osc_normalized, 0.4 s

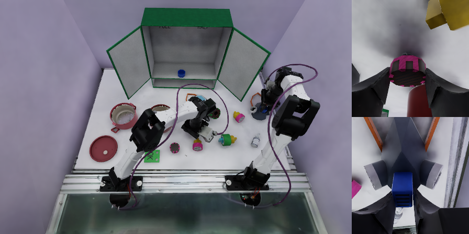R 375 -462 72, 10 -3 -99, -18 -98 1, 24. L 285 -35 36, 0 -3 -100, -76 64 -1, 52. Camera -107 37 850, 49 0 -87, -1 -100 0

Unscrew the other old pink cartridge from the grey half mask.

[0.000, 0.004, -0.004, 0.000, 0.000, 0.000, 1.00, 0.000, 0.000, 0.000, 0.000, 0.000, 0.000, 0.73]
